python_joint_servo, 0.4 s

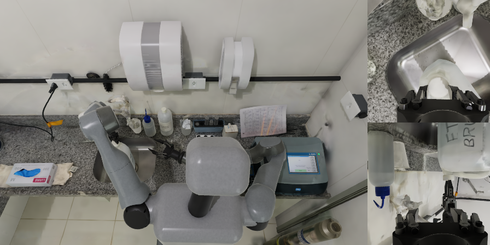R joints 10 60 -82 112 -118 -20 -29, 395 240 183, 42 91 0, -91 42 -1, 64. L joints 99 71 -6 -88 -110 22 44, 434 471 142, 1 -1 -100, -48 -88 0, 40. Camera -193 27 1265, 56 3 -83, 2 -100 -2
right.servo_j([0.176, 1.051, -1.440, 1.962, -2.064, -0.352, -0.511])
right.gripper.move(0.064)
left.servo_j([1.728, 1.234, -0.103, -1.529, -1.923, 0.387, 0.773])
left.gripper.move(0.040)

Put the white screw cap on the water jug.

right.gripper.move(0.065)
left.servo_j([1.731, 1.235, -0.111, -1.536, -1.715, 0.177, 0.813])
left.gripper.move(0.000)
